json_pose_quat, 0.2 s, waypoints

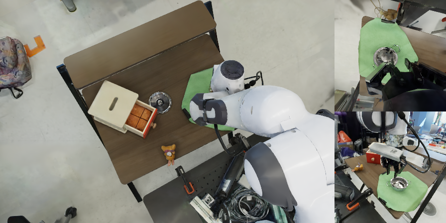R 518 -90 70, 1 0 -100, -24 97 0, 43. Camera 279 238 1197, 25 -13 -96, -45 -89 0
{"arm": {"position": [0.518, -0.090, 0.070], "rotation": [0.003, -0.123, 0.992, 0.001], "gripper": 0.043}}

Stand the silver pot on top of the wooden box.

{"arm": {"position": [0.522, -0.092, 0.048], "rotation": [0.001, -0.128, 0.992, -0.002], "gripper": 0.044}}
